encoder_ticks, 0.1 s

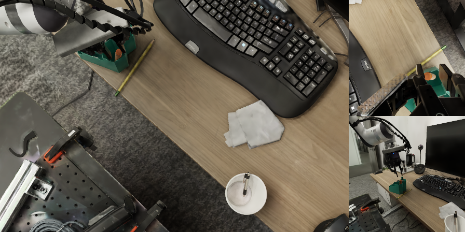R joints 44 27 -18 -115 -16 131 -26, 535 190 165, 2 -38 -93, -90 40 -18, 29. Camera 408 -121 1052, 13 13 -98, 71 -70 0
2549,2358,1838,739,1868,3534,1755,29

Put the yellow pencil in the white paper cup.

2538,2305,1823,609,1903,3686,1843,29
